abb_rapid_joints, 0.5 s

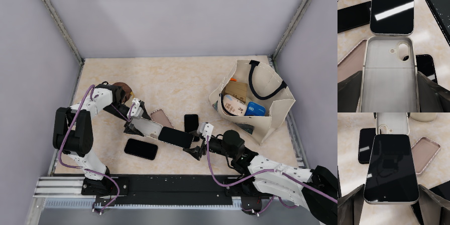R joints 46 51 7 34 -22 -6, 162 -53 134, 36 92 -16, 93 -36 2, 72. L joints -10 99 66 -74 63 111, 233 130 127, -29 -86 -42, -94 33 -2, 75. Camera -163 -5 955, 49 4 -87, 1 -100 -4
T_ROB_R: MoveAbsJ [46.0,50.7,7.5,34.2,-22.1,-5.6], vmax, fine, tool0;
T_ROB_R: g_MoveTo 71.6;
T_ROB_L: MoveAbsJ [-9.5,98.8,65.8,-73.8,63.2,110.6], vmax, fine, tool0;
T_ROB_L: g_MoveTo 75.3;

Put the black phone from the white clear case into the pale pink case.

T_ROB_R: MoveAbsJ [46.0,49.5,7.6,33.4,-23.0,-6.2], vmax, fine, tool0;
T_ROB_R: g_MoveTo 59.9;
T_ROB_L: MoveAbsJ [-9.0,100.7,67.3,-77.2,59.9,112.7], vmax, fine, tool0;
T_ROB_L: g_MoveTo 59.7;
